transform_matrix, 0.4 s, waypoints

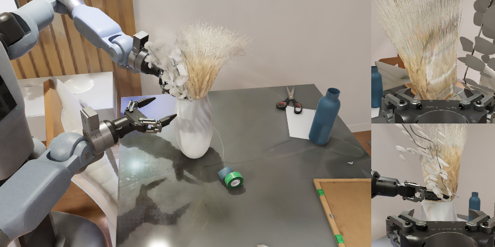R 476 191 251, 62 78 0, 78 -62 0, 103. L 550 271 264, 91 -38 -17, -38 -92 0, 103. Camera 710 -535 816, -18 75 -64, 97 22 -2
right matrix: -0.002 0.781 0.624 0.476 0.002 -0.624 0.781 0.191 1.000 0.003 0.000 0.251; gripper: 0.103
left matrix: 0.159 -0.385 0.909 0.550 -0.063 -0.923 -0.379 0.271 0.985 0.003 -0.171 0.264; gripper: 0.103

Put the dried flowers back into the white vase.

right matrix: -0.002 0.781 0.625 0.476 0.002 -0.625 0.781 0.191 1.000 0.003 0.000 0.251
left matrix: 0.159 -0.388 0.908 0.472 -0.064 -0.922 -0.383 0.304 0.985 0.003 -0.171 0.280
